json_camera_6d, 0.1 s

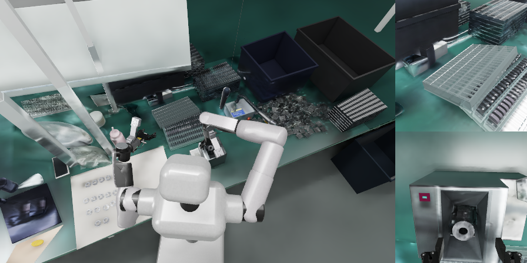R 66 82 1269, 5 48 87, -93 35 -14, 70. L -297 4 1325, 31 -37 88, 93 31 -19, 70. Camera 1298, 1 -51 -86
{"right": {"position": [0.066, 0.082, 1.269], "rotation": [0.371, 0.803, -0.466, -0.927, 0.349, -0.137], "gripper": 0.070}, "left": {"position": [-0.297, 0.004, 1.325], "rotation": [0.199, -0.875, -0.442, 0.931, 0.309, -0.194], "gripper": 0.070}}

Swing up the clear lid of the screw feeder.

{"right": {"position": [0.067, 0.083, 1.275], "rotation": [0.371, 0.803, -0.466, -0.927, 0.349, -0.136], "gripper": 0.070}, "left": {"position": [-0.297, 0.004, 1.325], "rotation": [0.199, -0.875, -0.442, 0.931, 0.309, -0.194], "gripper": 0.070}}
